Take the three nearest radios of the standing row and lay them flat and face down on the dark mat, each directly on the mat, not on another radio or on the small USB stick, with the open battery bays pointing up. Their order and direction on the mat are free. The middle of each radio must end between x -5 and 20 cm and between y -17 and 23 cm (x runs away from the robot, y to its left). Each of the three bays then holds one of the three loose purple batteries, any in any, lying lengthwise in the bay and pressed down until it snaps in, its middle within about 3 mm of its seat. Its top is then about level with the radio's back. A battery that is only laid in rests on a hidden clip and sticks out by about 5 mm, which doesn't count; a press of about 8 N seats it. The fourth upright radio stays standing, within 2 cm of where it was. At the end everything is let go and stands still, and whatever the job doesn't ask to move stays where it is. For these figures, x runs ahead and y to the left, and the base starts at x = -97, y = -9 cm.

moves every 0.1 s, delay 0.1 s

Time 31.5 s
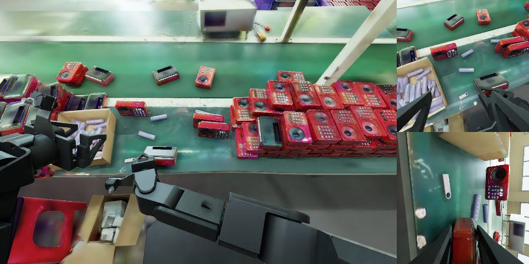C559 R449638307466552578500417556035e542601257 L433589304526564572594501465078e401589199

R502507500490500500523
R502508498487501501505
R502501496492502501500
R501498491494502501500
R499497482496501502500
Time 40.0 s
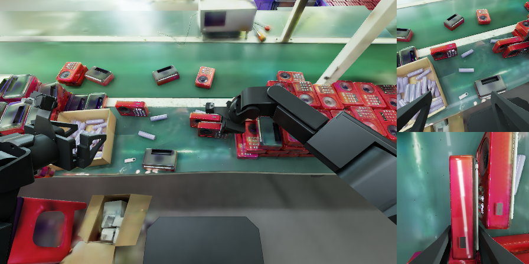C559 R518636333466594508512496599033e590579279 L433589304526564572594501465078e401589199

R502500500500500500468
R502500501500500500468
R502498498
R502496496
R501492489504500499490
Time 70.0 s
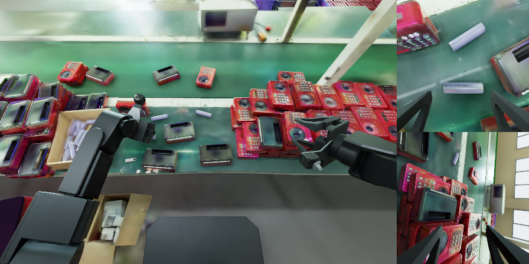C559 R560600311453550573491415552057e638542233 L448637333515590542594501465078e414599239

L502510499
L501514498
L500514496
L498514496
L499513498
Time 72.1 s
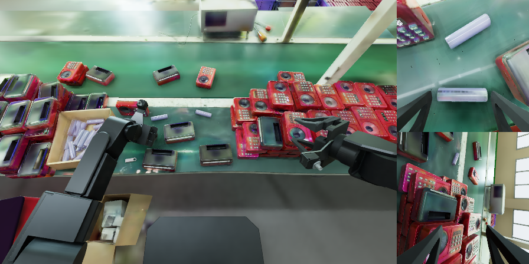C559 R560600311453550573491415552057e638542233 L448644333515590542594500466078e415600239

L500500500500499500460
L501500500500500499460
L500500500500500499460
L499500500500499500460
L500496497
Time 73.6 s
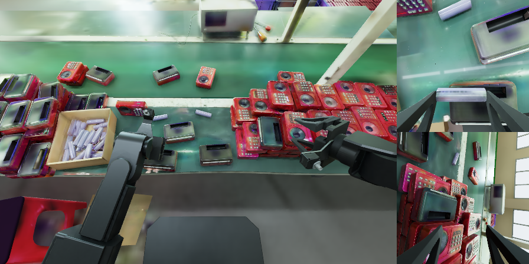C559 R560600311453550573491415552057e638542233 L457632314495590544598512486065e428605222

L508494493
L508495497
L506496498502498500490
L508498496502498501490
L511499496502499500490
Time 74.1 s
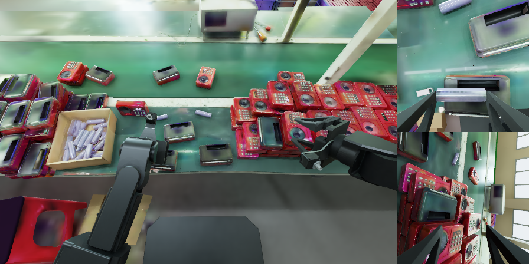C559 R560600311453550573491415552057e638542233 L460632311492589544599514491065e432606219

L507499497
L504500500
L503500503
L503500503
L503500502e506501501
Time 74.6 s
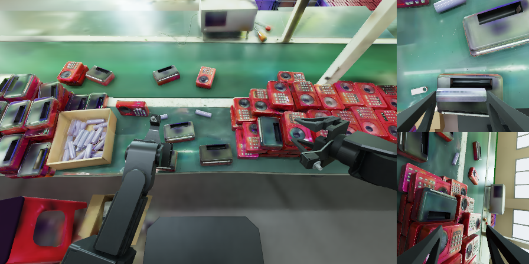C559 R560600311453550573491415552057e638542233 L462632310492589545599513491065e434606218

L501499502e505501500
L501498502
L498499502
L497499502
L497499501
L498499501
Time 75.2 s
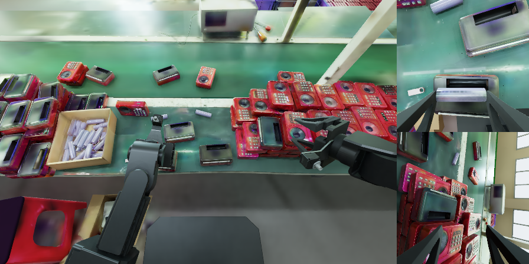C559 R560600311453550573491415552057e638542233 L463632310492589545599513491065e435607218

hold
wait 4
L500504503500499500490
L499508506
L501512505
L503509506
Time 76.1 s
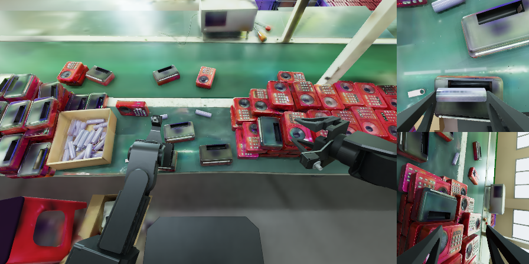C559 R560600311453550573491415552057e638542233 L462635311491589545599514492065e436607218

L504506504
L505505502
L506503501
L508503501
L509502501499500498490
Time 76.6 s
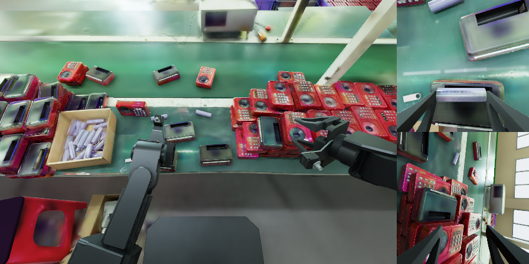C559 R560600311453550573491415552057e638542233 L463636312491589545599514492065e437607219

L508502501499500497490
L506503501499500494490
L505505501499501491490
L502505500499500494490
L498504498
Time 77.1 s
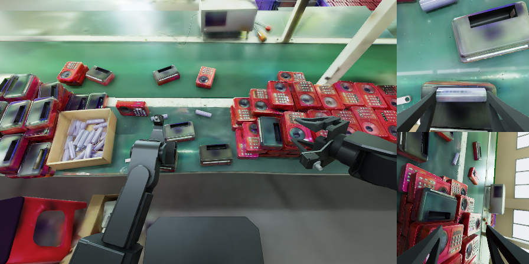C559 R560600311453550573491415552057e638542233 L465637313499590544600505492065e437607219

L499502499
hold
hold
L499500500500500500515
L500498500500500500515
L501496500492500499513
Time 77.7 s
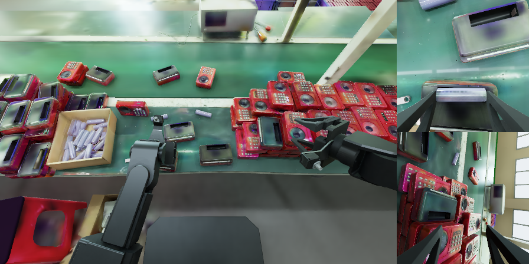C559 R560600311453550573491415552057e638542233 L465637313499590544600505492076e437607221

L502494499485500498500
L501489509486500498500
L502500507485500497500
L503502504492500498500
Re498499500 L500499501497500501500
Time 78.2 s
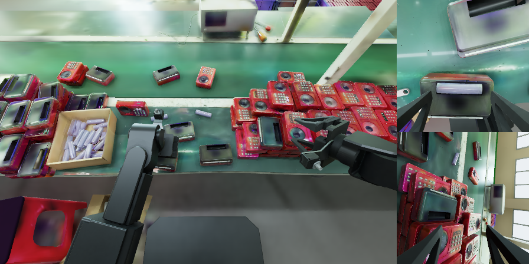C559 R560600311453550573491415552057e638542233 L466637313503598520600499492077e437607229

L501493500
L501493499
R500499502 L501495499
R500501502 L501497499
R500502502
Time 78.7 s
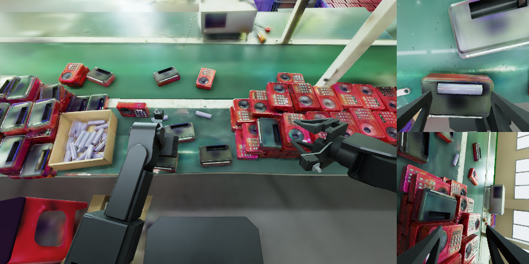C559 R560601310452550572490415552057e638543233 L466637312502598520600499493077e437607230

R500502502 Le501499499
R500502502 L500498501e505500499
R500502502 L501498501e507500498
L501498500
L502498500
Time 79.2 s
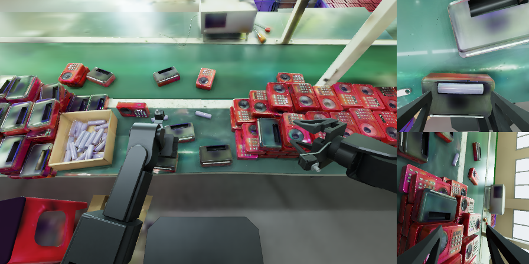C559 R560602310453550573491415552057e638543233 L465637312502598519600500492077e436607231

hold
Le504500499
L497499501e505500498
L499499501e507501497
hold
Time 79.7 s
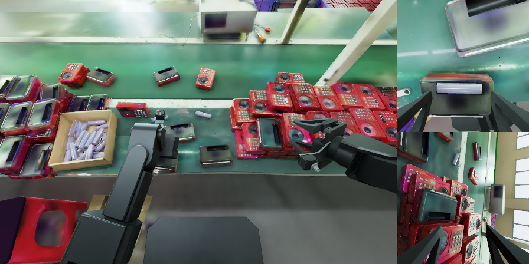C559 R560602311453550573491415552057e638543233 L465637312502598520600500491077e436607231

L503499499
L502499499
hold
Le505500498
L498499500e505500498
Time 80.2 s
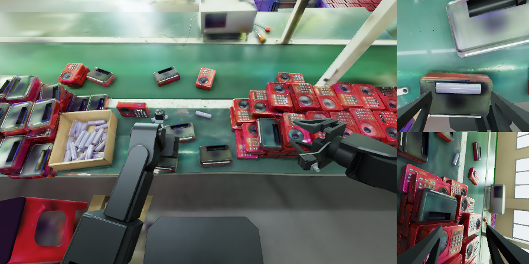C559 R560602311453550573491415552057e638543233 L466638312502598519600499492077e436607231

L497499501e505500497
L498499500
L502499500
hold
Le505500498
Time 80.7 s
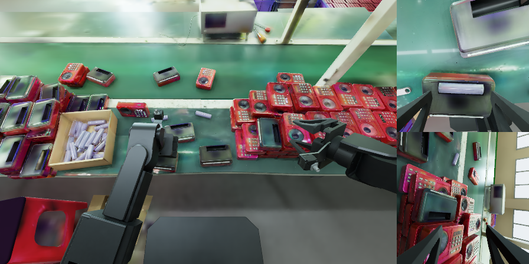C559 R560602311453550573491415552057e638543233 L466637312502598519600500493077e436607231

Le505500498
L498499500e505500497
Le506500497
hold
L502499499500500499460
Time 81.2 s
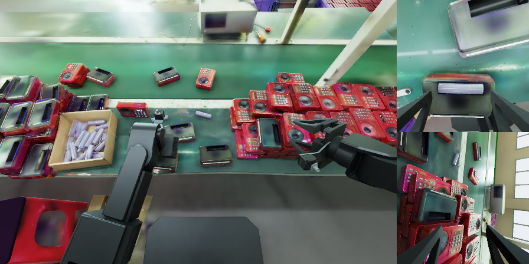C559 R560602311453550573491415552057e638543233 L465637312502598519600500491077e436607231

L502499499500500500460
L501499500500500500466
L502499500500500500487
hold
hold
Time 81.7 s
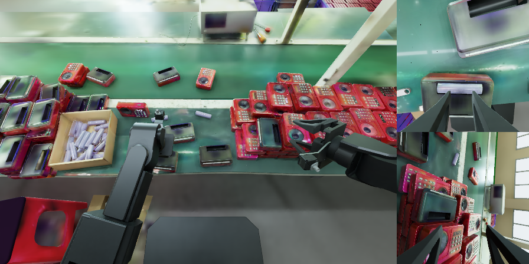C559 R560602311453550573491415552057e638543233 L466637312502598519600500491028e436607231

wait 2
L499503500
L498507499
L498507499
L497510497
L498511496
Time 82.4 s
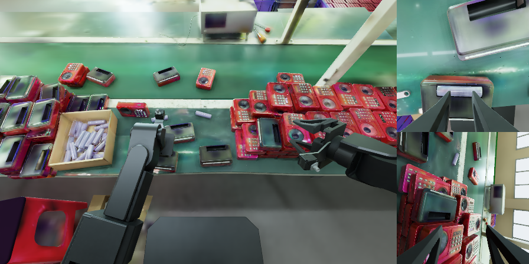C559 R560602311453550573491415552057e638543233 L466638313502598521600500491028e436607231

L497510496
L498511495
L497511495
L497511494
L497510494
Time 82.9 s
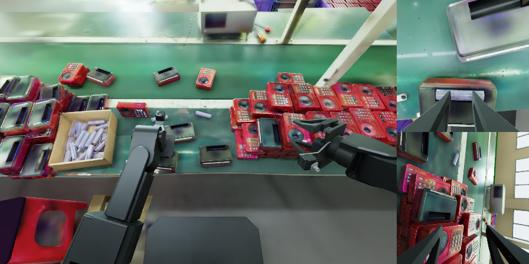C559 R560602311453550573491415552057e638543233 L466640313501598522600500492028e436607230

L497509494
L498506496
L498506495
L498506495
L498506495
L498506495
L498505496
L498505496
L499505496
L499505496
L499505496
L499505496
L499505496
L499505496
L499505496
L499505496
L499499496500500500518
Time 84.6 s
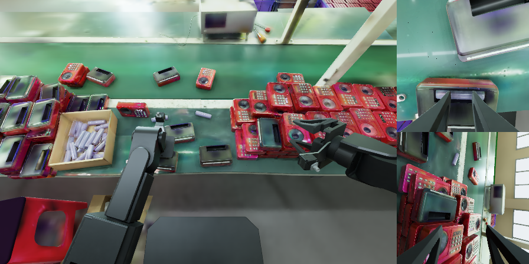C559 R560602311453550573491415552057e638543233 L465641313502598522600500492028e436607229

L499494496502500500518
L501486497510500499511
L503479500517501499500
L502480507513500499500
L499483517507498500500
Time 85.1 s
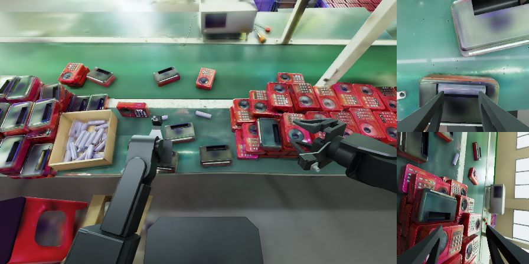C559 R560602311453550573491415552057e638543233 L465640310503595532600499493045e436607225

L494486533506495501500
L493488543506493501500
L494491544505492500500
L495492542504492500500
L494493541504491501500
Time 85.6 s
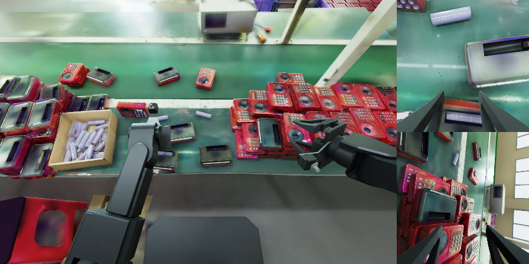C559 R560602311453550573491415552058e638543233 L462638326498592538600500505045e438607234

L494492541504492500500
L498492531503495500500e502495528
L497494527503495500500
L497496525503497500500
L499495523502497500500
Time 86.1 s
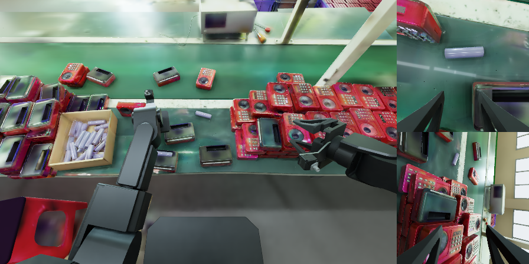C559 R560602311453550573491415552057e638543233 L458639340493591541599501516045e441605245

L499493521503497500500
L501492519503498500500
L501493515502498500500
L501492514503498499500e496495513
L501492514503499499500e495495513
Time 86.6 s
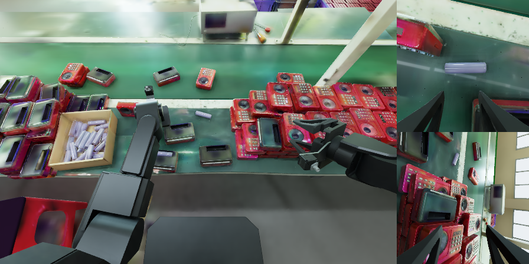C559 R560602311453550573491415552057e638543233 L458641345492591541598499522045e442604251

L500492514503501501500
L496493514502499502500
L496493512
L498491511
L499490509503500501500
